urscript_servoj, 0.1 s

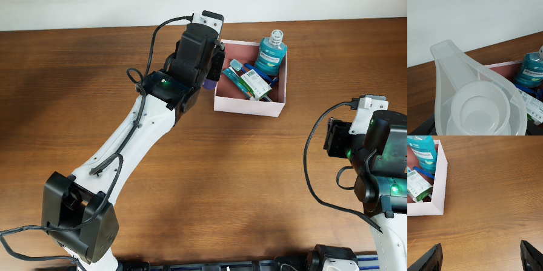R joints -8 53 49 -38 1 1, 293 -296 234, 75 -12 -66, -15 -99 0, 61. L joints -32 106 93 -21 -12 -6, 484 -6 270, 81 -25 -53, -30 -95 -1, 43. Camera 20 25 910, 36 -2 -93, -4 -100 0
servoj([-0.1407, 0.9334, 0.8602, -0.6579, 0.0177, 0.0166]) # right
rq_move(97) # right
servoj([-0.5611, 1.8433, 1.6313, -0.3596, -0.2106, -0.0964]) # left
rq_move(144) # left

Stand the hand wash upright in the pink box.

rq_move(93) # right
servoj([-0.7027, 2.0323, 1.8992, -0.4244, -0.4798, -0.2493]) # left
rq_move(255) # left
